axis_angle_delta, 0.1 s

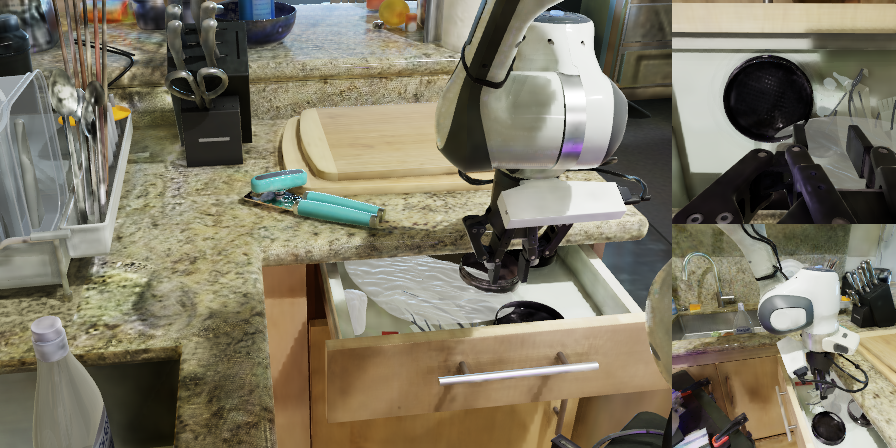R 384 -276 -14, 9 -7 -99, 59 81 -1, 32. Camera -43 433 502, 64 -60 -49, -68 -73 0

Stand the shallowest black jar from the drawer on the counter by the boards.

position: 0.3 -0.8 -3.1; rotation: -0.56 -0.79 0.25 1.4; gripper: 3.2
